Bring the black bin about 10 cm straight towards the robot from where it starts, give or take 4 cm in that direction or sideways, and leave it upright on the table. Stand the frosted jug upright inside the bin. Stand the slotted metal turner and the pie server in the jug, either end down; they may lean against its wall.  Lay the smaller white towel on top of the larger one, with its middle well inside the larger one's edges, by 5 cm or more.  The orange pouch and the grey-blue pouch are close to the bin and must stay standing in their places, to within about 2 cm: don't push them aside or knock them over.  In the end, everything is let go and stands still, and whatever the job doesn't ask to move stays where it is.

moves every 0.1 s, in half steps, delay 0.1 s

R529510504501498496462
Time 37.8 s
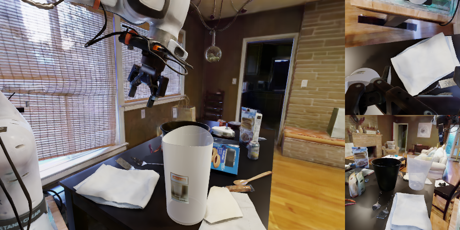C512 R472520383464593499426472561089e388458338

R555522507501494492462
R582532511502492488466
R571528507501492490476
R579528506501492490486
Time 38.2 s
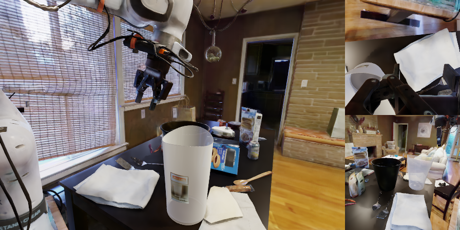C512 R477522384467594500424473559060e390458339

R587528505500490488500
R600528505502490484500
R577522502500492488500
R579524504500492488500
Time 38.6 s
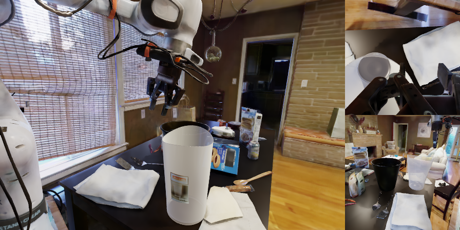C512 R488527386472596501421476556050e396457344

R585524505500490486500
R598528507500488484500
R577522506500490488500
R580524508500490488500
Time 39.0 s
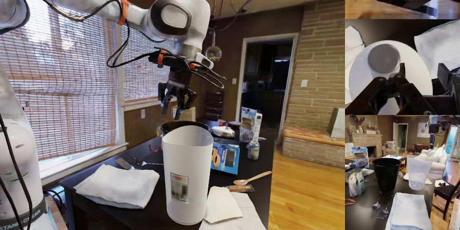C512 R499531387477597501418480553050e401457348

R586526509500490488500
R596528511502490486500
R576522510503492490500
R578524514503492490500
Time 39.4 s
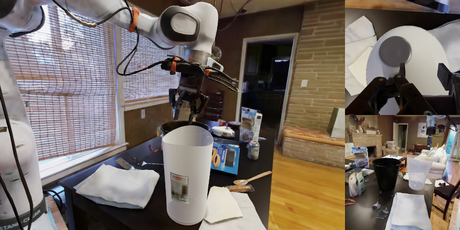C512 R509535387483599499414486550050e407458353

R583524517505492489500
R589526520506492487500
R575522516507492489500
R570520513505494491500
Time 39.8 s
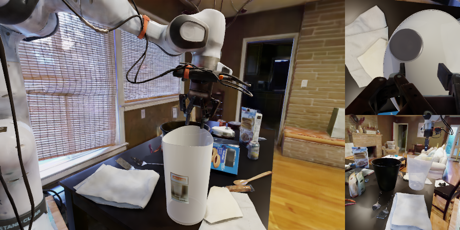C512 R520539389488599499412490546050e412459357

R562516512505494491500
R558512510505494491500
R552510509505496493500
R545510508505496493500
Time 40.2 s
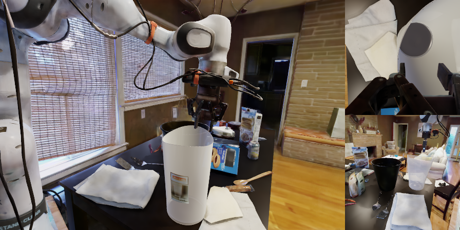C512 R527542390492600499410493544050e417461361

R541508507505496493500
R537506507505496495500
R533506506505498495500
R533504506505498495500
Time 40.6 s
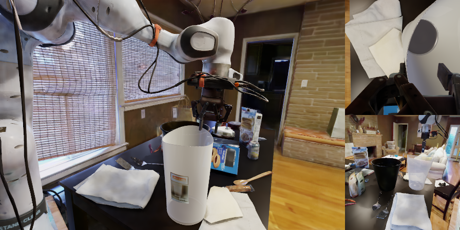C512 R531544391493600500410494543050e419462363

R531506506505498495500
R525504507505498495500
R521502505505498495500
R517500504
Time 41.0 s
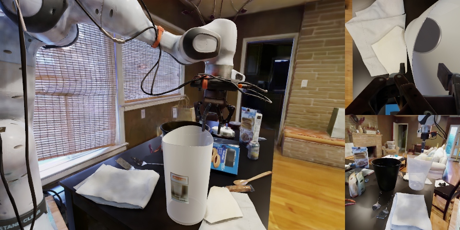C512 R534545391494600500409495542050e421463364

R513498504
R513498504
R511498505
R510498503
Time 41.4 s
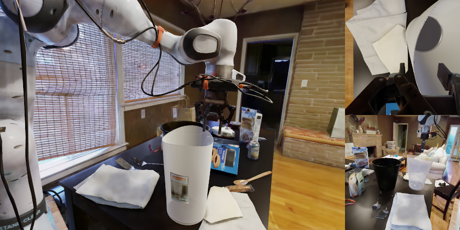C512 R535545391495600501409495542050e421463364

R506500501
hold
hold
hold
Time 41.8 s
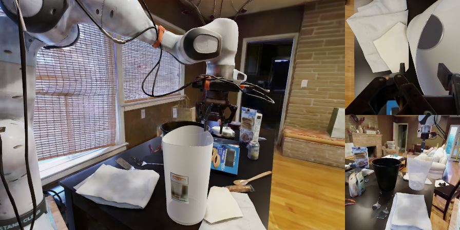C512 R536545391496600502409496541050e421463364

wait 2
R500524500
R500544502
R498548500
R494554501
R492550499
R492544499
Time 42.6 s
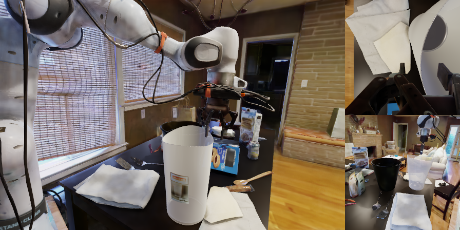C512 R537551392496600502409496541050e423464366

R490538499
R490530499
R490526499
R490524499
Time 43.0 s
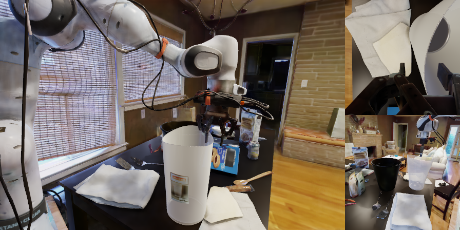C512 R537556392496600502409496542050e424464366

R490524499
R490522499
R490520499
R490516499
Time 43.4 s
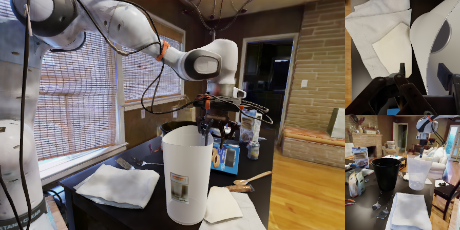C512 R537559392496600502409496542050e425465367

R490512499500498502460
R490508501500498502460
R490506501500498500460
R490506501502500500464
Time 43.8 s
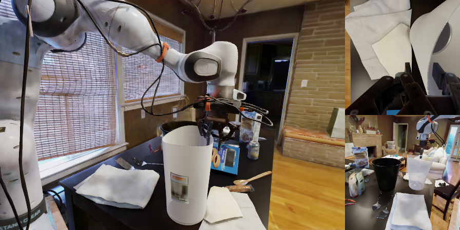C512 R537560392496600501409496541031e425465367

R490504501502500500474
R490504501502500500484
R490502501500500500494
R490502501
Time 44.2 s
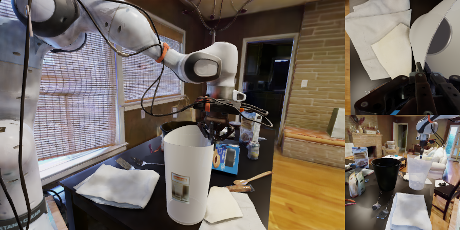C512 R537560392496600501409496541004e425465367

R492502501
R492500501
R494502499
R496502499
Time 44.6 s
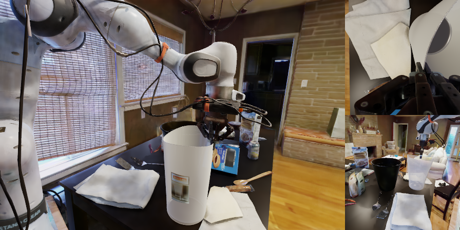C512 R536560392496600502409496541004e424464367

R497502496
R497502496
R499502496
R499502496
R499502496
R499502496
R499502496
R499502496
R499502496
R499502496
R492454499
R486406502
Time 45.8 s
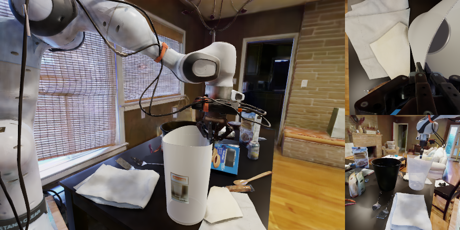C512 R536560392496600502409496541004e424464366

R478360503501508506496
R476320505503518508496
R485348506505516505496
R484348500503520508496
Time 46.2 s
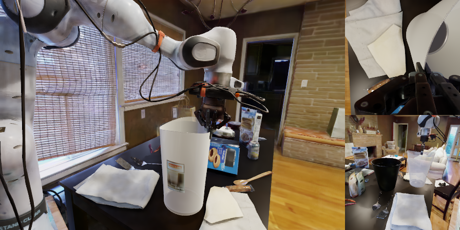C512 R532547392493600502411493545004e421463364

R481352494504526512496
R477338495504532516496
R478324499506536515496
R478316515510538517496
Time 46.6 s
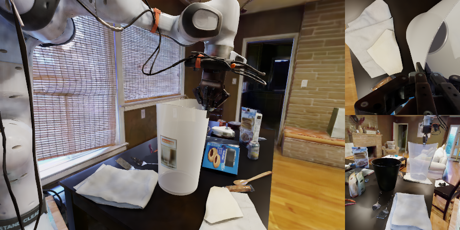C512 R528528390488599504419488557004e420462362

R478316531512540517496
R486328560514542514496
R493342586516544512496
R502376603515540508496
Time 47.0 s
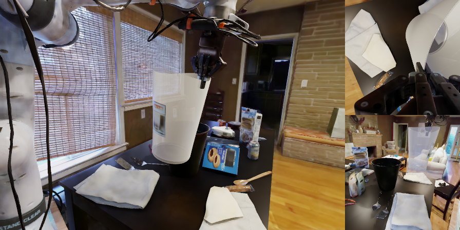C512 R522503392482597514435478572004e422463362

R506406608513536506496
R506426606511532505496
R505448582509522505496
R501462587506522503496
